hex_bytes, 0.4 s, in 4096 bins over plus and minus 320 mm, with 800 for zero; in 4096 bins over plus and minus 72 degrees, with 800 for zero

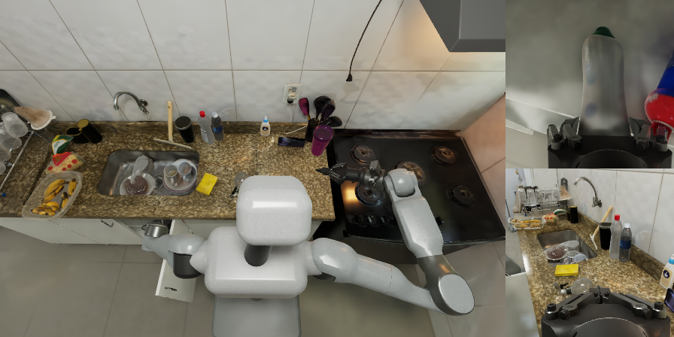R 256 929 526, -82 42 39, 43 0 90, 0. L -588 1661 531, -12 87 48, 97 -1 26, 74. Camera 1275, -1 87 50, 100 1 0

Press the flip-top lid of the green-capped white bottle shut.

800800800800800800FFF8098018008048067FE00C
